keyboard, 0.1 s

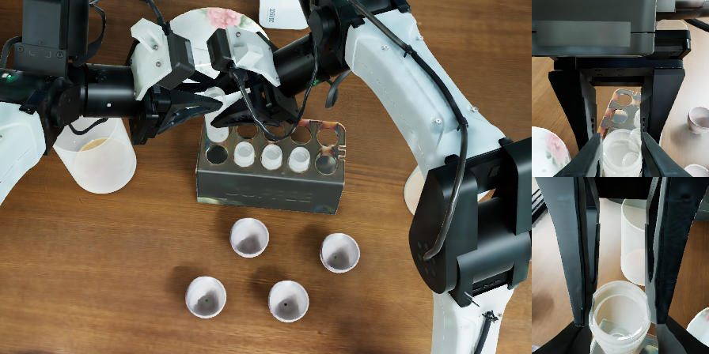R -31 649 361, -83 52 -19, -22 1 98, 39. L -42 614 356, 91 38 19, 21 0 -98, 23. Camera 856, 4 92 38, 100 -4 0

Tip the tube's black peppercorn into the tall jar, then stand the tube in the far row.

R> x1 L> x4
